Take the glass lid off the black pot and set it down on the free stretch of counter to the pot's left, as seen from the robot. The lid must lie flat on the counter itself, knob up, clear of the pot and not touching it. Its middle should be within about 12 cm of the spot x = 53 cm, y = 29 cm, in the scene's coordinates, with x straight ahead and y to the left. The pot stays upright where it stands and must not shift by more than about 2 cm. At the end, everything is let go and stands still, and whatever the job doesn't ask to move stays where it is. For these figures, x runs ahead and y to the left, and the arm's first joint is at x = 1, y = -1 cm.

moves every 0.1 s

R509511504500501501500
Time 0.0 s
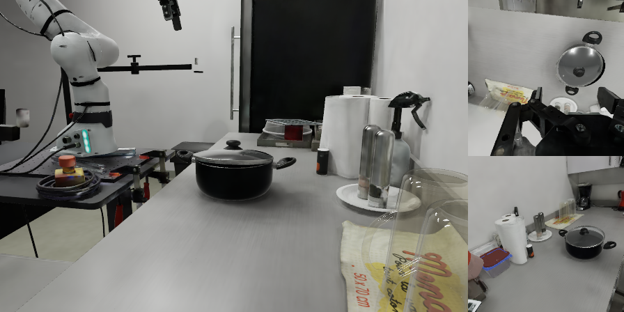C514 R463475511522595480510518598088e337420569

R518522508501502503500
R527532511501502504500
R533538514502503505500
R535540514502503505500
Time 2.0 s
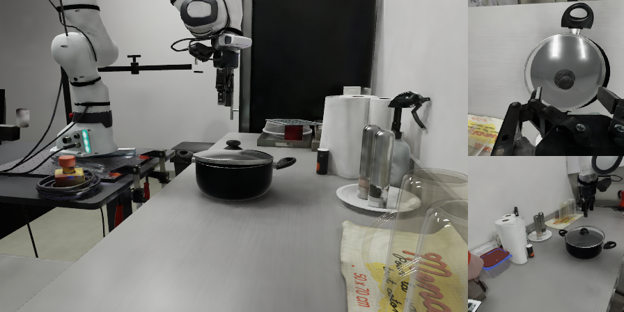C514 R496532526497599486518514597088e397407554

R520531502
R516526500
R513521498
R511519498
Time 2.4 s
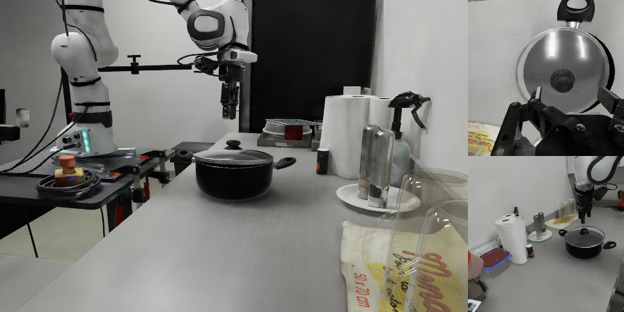C514 R499541527495599488519513597088e406409552

R509517497
R508515497
R508512496
R508510496
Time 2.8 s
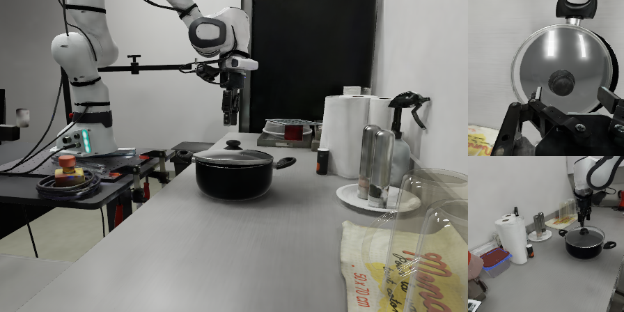C514 R499546527495599488518513597088e410410551

R508509495
R507508495
R507508495
R506505494
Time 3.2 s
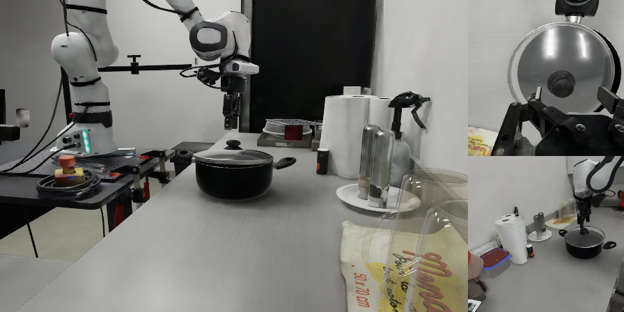C514 R500549527495599488518513597088e412411550

R506502494
R506500494
R505499495
R505499495
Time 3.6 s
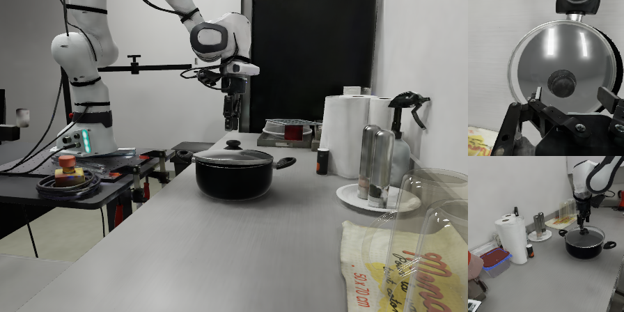C514 R501550527495599487519513597088e413411550

R504499496
R503500498
hold
hold
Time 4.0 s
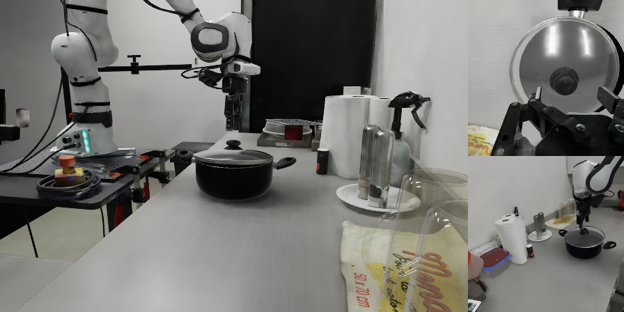C514 R501549526496599486519514597088e413412550

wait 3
R500507499
R500512498
R500516497
R500517498
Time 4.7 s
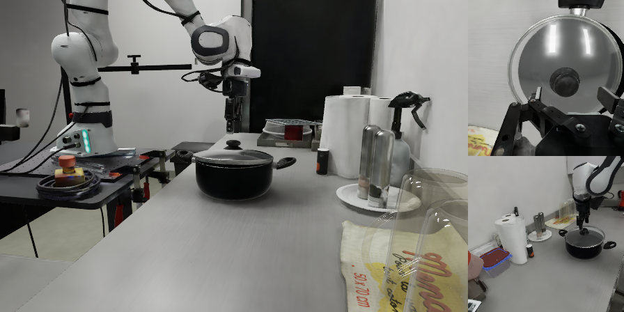C514 R502552525496599486519514597088e415412549

R500515498
R501513499
R501511498500500499500
R501510498
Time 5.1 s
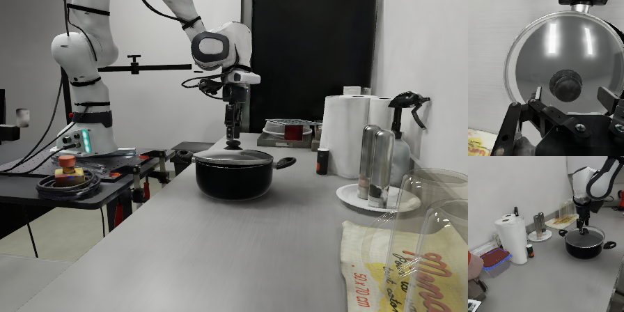C514 R502556525496599486519514597088e418414548

R501509498
R500507499
R500504500
hold
